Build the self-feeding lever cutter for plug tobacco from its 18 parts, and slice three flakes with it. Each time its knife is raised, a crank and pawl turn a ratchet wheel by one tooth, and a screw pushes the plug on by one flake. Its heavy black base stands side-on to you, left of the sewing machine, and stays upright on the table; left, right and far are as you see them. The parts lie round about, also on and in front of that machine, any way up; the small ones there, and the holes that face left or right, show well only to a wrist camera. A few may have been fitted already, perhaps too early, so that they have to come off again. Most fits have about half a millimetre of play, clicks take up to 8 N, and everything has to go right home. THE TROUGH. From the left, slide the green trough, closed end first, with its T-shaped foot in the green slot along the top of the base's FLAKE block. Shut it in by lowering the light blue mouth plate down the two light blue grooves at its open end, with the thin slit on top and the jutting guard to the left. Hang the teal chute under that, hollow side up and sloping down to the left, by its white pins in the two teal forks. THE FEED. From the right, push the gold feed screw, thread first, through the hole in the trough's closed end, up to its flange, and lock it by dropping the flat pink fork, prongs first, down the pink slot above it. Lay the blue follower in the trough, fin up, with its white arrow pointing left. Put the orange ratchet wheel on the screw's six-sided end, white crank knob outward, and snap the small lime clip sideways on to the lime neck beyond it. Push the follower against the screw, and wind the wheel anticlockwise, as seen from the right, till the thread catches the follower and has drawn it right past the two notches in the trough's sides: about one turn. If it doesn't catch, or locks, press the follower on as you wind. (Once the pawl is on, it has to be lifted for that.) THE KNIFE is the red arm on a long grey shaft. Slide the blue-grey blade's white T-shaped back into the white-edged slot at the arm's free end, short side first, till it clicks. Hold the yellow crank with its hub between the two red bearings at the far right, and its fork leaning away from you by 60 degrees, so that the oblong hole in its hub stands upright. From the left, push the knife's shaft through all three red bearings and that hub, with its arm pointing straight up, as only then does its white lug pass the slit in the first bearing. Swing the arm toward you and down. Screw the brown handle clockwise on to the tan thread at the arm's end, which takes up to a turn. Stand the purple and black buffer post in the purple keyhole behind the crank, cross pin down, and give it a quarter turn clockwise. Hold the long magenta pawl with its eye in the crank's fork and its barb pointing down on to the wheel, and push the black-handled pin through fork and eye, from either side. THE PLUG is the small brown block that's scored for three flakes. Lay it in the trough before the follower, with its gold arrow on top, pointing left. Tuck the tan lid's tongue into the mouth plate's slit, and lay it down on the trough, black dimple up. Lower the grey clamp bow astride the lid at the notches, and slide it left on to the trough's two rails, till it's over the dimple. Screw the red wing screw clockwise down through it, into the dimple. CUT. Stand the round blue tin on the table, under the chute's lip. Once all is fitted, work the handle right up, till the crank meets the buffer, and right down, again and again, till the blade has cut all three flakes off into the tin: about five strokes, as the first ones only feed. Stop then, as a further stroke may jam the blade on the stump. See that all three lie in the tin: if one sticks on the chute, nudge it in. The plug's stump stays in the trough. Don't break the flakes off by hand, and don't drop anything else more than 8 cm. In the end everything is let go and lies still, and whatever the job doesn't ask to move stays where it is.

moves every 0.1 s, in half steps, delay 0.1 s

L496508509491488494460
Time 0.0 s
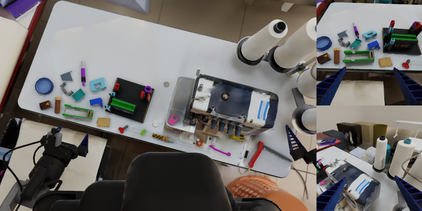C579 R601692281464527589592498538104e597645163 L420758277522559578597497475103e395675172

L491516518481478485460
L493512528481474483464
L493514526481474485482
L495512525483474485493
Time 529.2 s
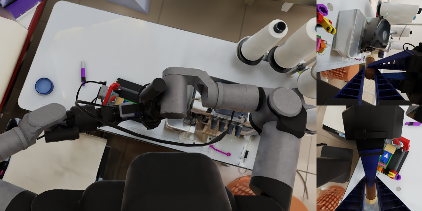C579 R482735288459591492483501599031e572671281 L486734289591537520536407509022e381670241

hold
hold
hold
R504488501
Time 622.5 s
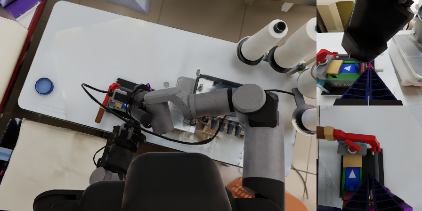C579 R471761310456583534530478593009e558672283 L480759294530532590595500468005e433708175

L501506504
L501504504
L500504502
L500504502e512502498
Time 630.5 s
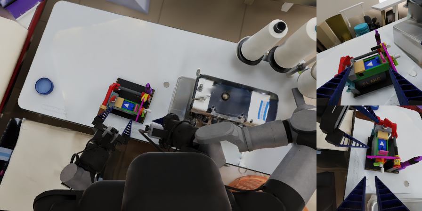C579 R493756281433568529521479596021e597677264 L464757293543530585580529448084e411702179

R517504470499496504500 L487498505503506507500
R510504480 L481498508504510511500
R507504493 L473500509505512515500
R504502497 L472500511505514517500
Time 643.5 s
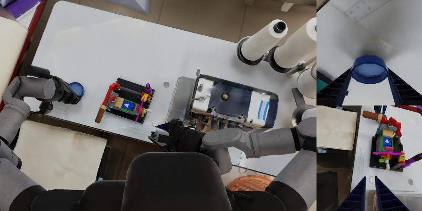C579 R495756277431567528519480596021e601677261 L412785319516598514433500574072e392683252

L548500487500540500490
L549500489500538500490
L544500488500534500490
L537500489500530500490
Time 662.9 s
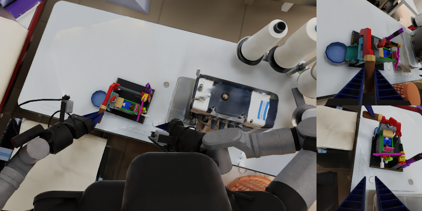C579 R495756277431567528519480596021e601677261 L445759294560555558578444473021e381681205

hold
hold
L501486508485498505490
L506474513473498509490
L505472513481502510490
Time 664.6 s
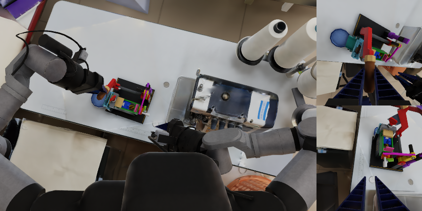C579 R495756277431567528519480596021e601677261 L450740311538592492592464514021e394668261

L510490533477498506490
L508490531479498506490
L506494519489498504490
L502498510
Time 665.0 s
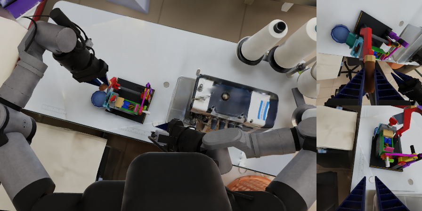C579 R495756277431567528519480596021e601677261 L452739315534592480593470519021e404669271

L496504489517498495490
L489510474533498490490
L486516460537502489490
L488520459537502489490
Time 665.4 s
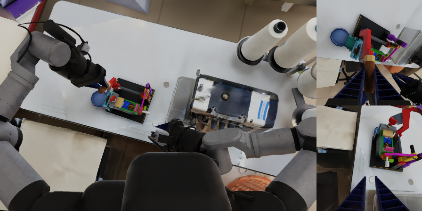C579 R495756277431567528519480596021e601677261 L450740311539592496591462514021e393668260

L489522461536502487490
L489526461534502488490
L489528465535500489490
L490528467533500490490
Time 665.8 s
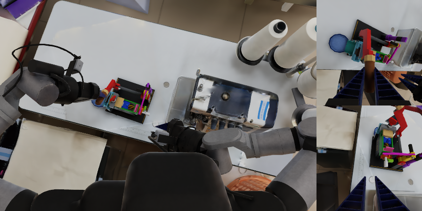C579 R495756277431567528519480596021e601677261 L448744304547586519588452502021e380664242

L493530471531500490490
L493530475531498490490e482496436
L492532477532498488490e488506437
L492532479532498488490
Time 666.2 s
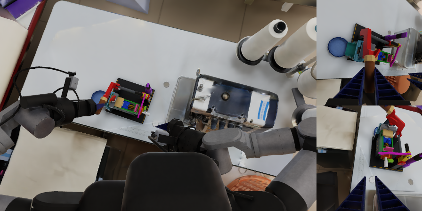C579 R495756277431567528519480596021e601677261 L446751298553576538584447489021e376662229

L494520489521498492490
L497516493517498493490
L497518493517498493490
L497518493517496493490
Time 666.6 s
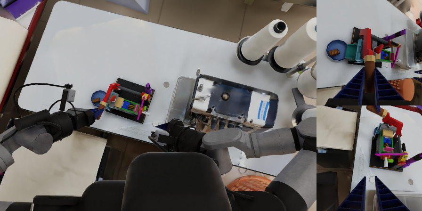C579 R495756277431567528519480596021e601677261 L445755296557566549581445481021e376666220

L497512496511498494490
L498508498509498494490
L498508500509498496490
L498508500507498497490
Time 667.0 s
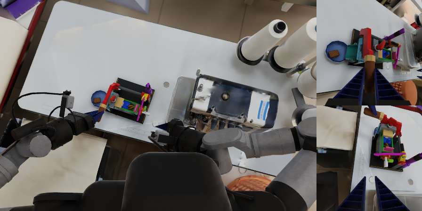C579 R495756277431567528519480596021e601677261 L445758295559560554579444476021e378674212

L498506500507498497490
L498506500507498497490
L498506500507498497490
L498504500506498497490
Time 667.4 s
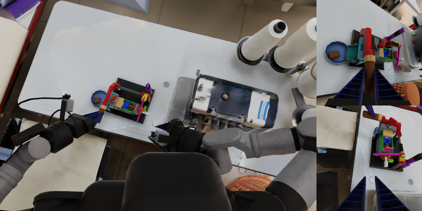C579 R495756277431567528519480596021e601677261 L445759294560556557578444473021e380680206

hold
hold
hold
hold
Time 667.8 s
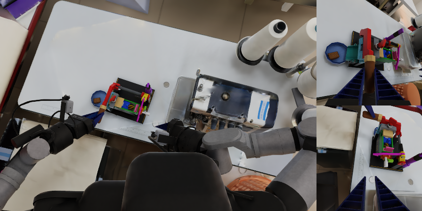C579 R495756277431567528519480596021e601677261 L445759294560555558578444473021e380678208

L501486508485498505490
L506474513473500509490
L503472514481504510490
L503468518479502510490
L506464521470500512490
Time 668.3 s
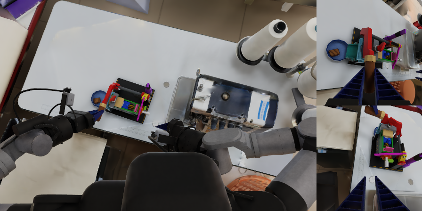C579 R495756277431567528519480596021e601677261 L445755296556568547581444484021e376666222

L509458527466502512490
L509460529468502512490
L510464533468500512490
L511466535466500512490
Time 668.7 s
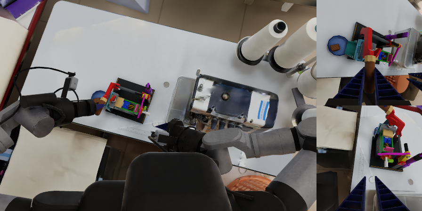C579 R495756277431567528519480596021e601677261 L447749300550581530585448497021e377661234

L511468539466502512490
L512470541466500512490
L512474541466500512490
L512476543467500510490
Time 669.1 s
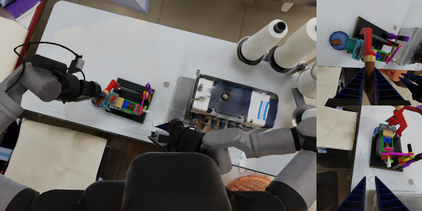C579 R495756277431567528519480596021e601677261 L449742307541591503590459510021e387666252

L511482539471498509490
L511486535473498509490
L508488533477498508490
L508490531479498508490
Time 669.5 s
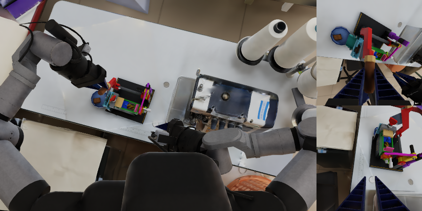C579 R495756277431567528519480596021e601677261 L451740313535592484593468517021e399668267

L506494519489498504490
L502498510
L494504491515500495490
L489510474531500490490
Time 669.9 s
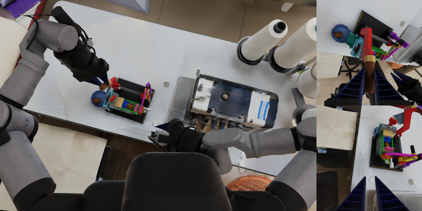C579 R495756277431567528519480596021e601677261 L452739315535592483593468518021e402668268

L486516460536500487490
L488518459536500487490
L489522461537500489490
L489524461537502489490
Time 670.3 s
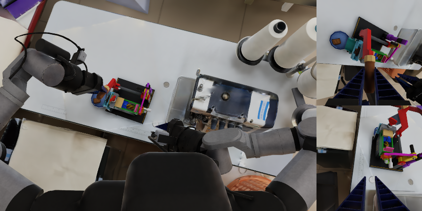C579 R495756277431567528519480596021e601677261 L449742308543590508590456509021e386666251

L489528465534502488490
L490528467532500488490
L491530471531498490490
L493530473531498490490e482496438
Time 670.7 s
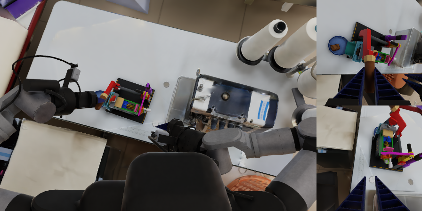C579 R495756277431567528519480596021e601677261 L447747301550582529586449496021e377662235

L494532477532500488490e487506439
L492532479532498488490
L494520489521496492490
L497516493517498493490
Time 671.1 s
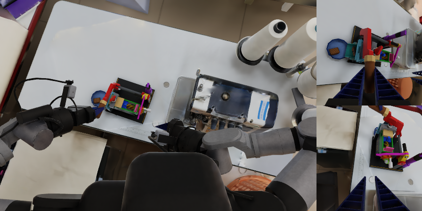C579 R495756277431567528519480596021e601677261 L446753297555571543582445486021e375663225

L497518493519500492490
L495518493517496493490
L497512496511496496490
L498508498509498496490
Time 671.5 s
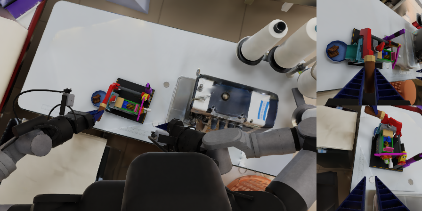C579 R495756277431567528519480596021e601677261 L445757295558563552580444478021e376670216

L498508498507498497490
L498508500507498495490
L498508500507498497490
L498506500507498497490
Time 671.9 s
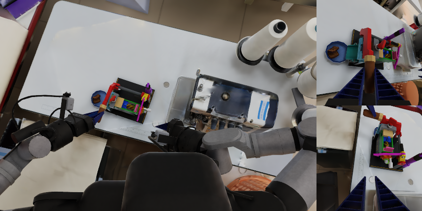C579 R495756277431567528519480596021e601677261 L445759294559558556579444475021e379677209

L498506500507498497490
L498504500506498497490
hold
hold
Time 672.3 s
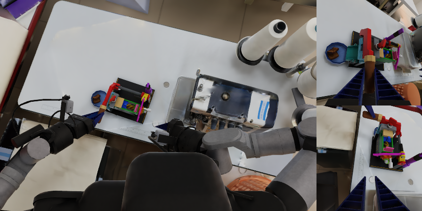C579 R495756277431567528519480596021e601677261 L445759294560555558578444473021e381681205

hold
hold
L499484508485498505490
L506474511473500507490
L502472512481502510490
